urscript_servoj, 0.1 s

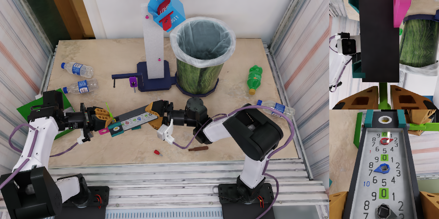R joints 39 104 35 62 -42 -86, 263 49 161, 16 98 -8, 16 6 99, 68. L joints 11 67 46 -55 71 -117, 226 186 218, 25 -91 -33, 93 32 -18, 8. Camera -168 -5 967, 49 0 -87, -2 -100 -1
servoj([0.6767, 1.8089, 0.6149, 1.0885, -0.7362, -1.5038]) # right
rq_move(68) # right
servoj([0.1917, 1.1752, 0.8031, -0.9514, 1.2327, -2.0436]) # left
rq_move(234) # left

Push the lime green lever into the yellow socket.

servoj([0.6739, 1.8076, 0.6134, 1.0885, -0.7290, -1.5041]) # right
rq_move(181) # right
servoj([0.1873, 1.1850, 0.7703, -0.9185, 1.2320, -2.0306]) # left
rq_move(250) # left
